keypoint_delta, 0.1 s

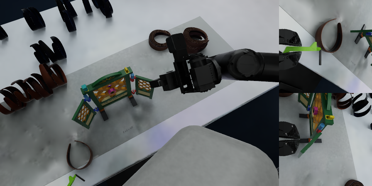R 52 607 290, -44 85 30, 85 28 45, 0. L -313 807 -116, 43 70 57, 87 -15 -47, 11. Camera 872, 0 93 38, 100 0 0

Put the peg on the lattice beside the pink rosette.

R500500500 L504475510493494511512495496
